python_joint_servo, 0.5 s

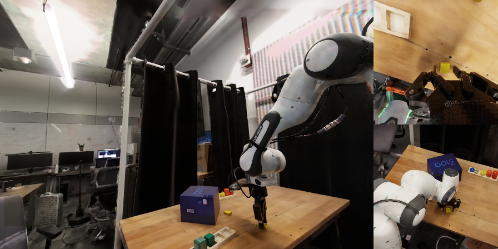R joints 0 2 -7 -143 -1 143 143, 458 -54 20, -3 0 -100, 51 -86 -1, 52. Camera -59 514 366, 90 -41 14, -41 -91 -5
arm.servo_j([0.001, 0.040, -0.114, -2.497, -0.023, 2.498, 2.503])
arm.gripper.move(0.052)

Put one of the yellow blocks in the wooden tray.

arm.servo_j([-0.002, 0.034, -0.115, -2.513, -0.017, 2.532, 2.494])
arm.gripper.move(0.001)
